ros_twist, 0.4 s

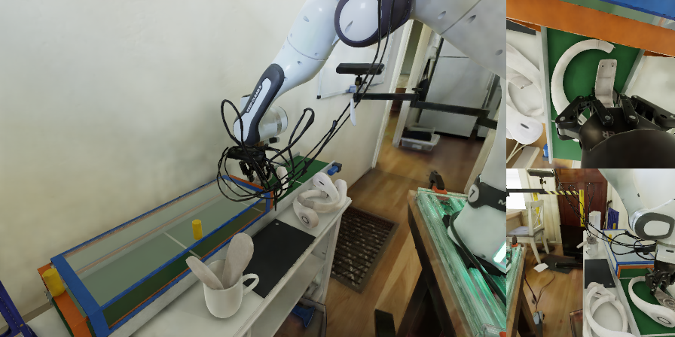R 613 -238 55, -5 -10 -99, 99 -10 -3, 44. Camera 318 571 514, 33 -85 -42, -93 -36 0

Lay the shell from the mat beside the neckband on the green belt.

twist: {linear: {x: -0.010, y: 0.001, z: -0.002}, angular: {x: 0.00, y: 0.01, z: 0.00}}
gripper: {position: 0.004}
